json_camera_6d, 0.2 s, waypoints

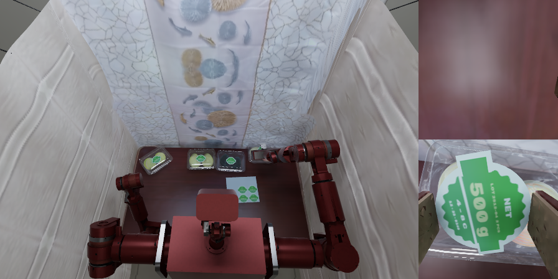R 304 71 1417, 2 -5 100, 99 -10 -3, 48. L -376 280 1310, 2 32 95, 4 -95 32, 74. Camera 1373, -2 -54 -84
{"right": {"position": [0.304, 0.071, 1.417], "rotation": [-0.105, -0.993, -0.048, 0.994, -0.104, -0.028], "gripper": 0.048}, "left": {"position": [-0.376, 0.280, 1.310], "rotation": [-0.999, -0.037, 0.029, 0.045, -0.945, 0.323], "gripper": 0.074}}

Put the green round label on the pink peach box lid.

{"right": {"position": [0.322, 0.059, 1.416], "rotation": [-0.026, -0.994, -0.103, 0.999, -0.021, -0.049], "gripper": 0.037}, "left": {"position": [-0.376, 0.280, 1.310], "rotation": [-0.999, -0.038, 0.029, 0.045, -0.945, 0.323], "gripper": 0.074}}
